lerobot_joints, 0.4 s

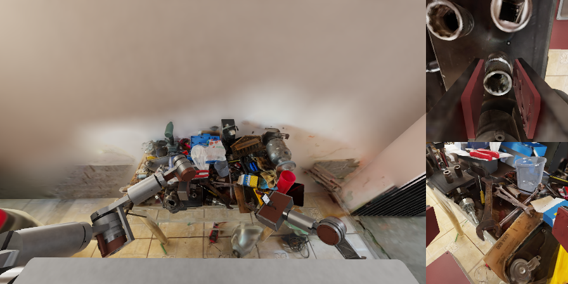R joints 92 -61 -108 -107 57 41 -34, 394 -188 197, 63 63 -46, 71 -70 1, 84. L joints -116 -95 145 -78 -18 97 34, 479 156 83, 0 1 -100, -100 -1 0, 20. Torso joints 364. Base. Camera 61 0 881, 73 1 -68, 1 -100 -1
{"right_j1.pos": 91.5, "right_j2.pos": -61.4, "right_j3.pos": -108.1, "right_j4.pos": -106.6, "right_j5.pos": 57.3, "right_j6.pos": 40.8, "right_j7.pos": -34.0, "right_grip.pos": 100, "left_j1.pos": -115.8, "left_j2.pos": -94.6, "left_j3.pos": 145.3, "left_j4.pos": -78.3, "left_j5.pos": -18.2, "left_j6.pos": 96.9, "left_j7.pos": 33.9, "left_grip.pos": 24, "t1.pos": 364.0, "forward.pos": 0.0, "left.pos": 0.0, "turn_left.pos": 0.0}

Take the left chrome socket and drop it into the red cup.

{"right_j1.pos": 91.5, "right_j2.pos": -61.4, "right_j3.pos": -108.1, "right_j4.pos": -106.6, "right_j5.pos": 57.3, "right_j6.pos": 40.8, "right_j7.pos": -34.0, "right_grip.pos": 100, "left_j1.pos": -116.5, "left_j2.pos": -94.6, "left_j3.pos": 145.1, "left_j4.pos": -80.9, "left_j5.pos": -18.9, "left_j6.pos": 99.9, "left_j7.pos": 33.2, "left_grip.pos": 4, "t1.pos": 364.0, "forward.pos": -0.1, "left.pos": 0.0, "turn_left.pos": 0.0}
